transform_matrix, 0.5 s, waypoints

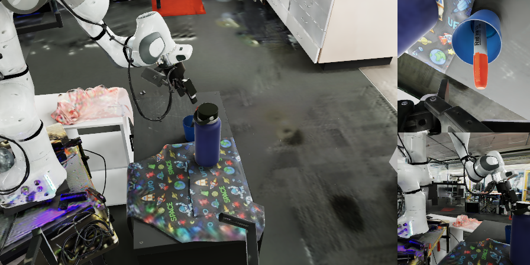R 550 -22 164, 29 -22 -93, -3 97 -24, 88. Camera 32 -977 952, 38 65 -66, 86 -51 -1
matrix: -0.957 -0.028 0.288 0.550 -0.095 0.970 -0.222 -0.022 -0.273 -0.240 -0.932 0.164; gripper: 0.088

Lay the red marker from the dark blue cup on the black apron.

matrix: -0.955 -0.020 0.295 0.555 -0.090 0.970 -0.225 -0.026 -0.281 -0.242 -0.929 0.165
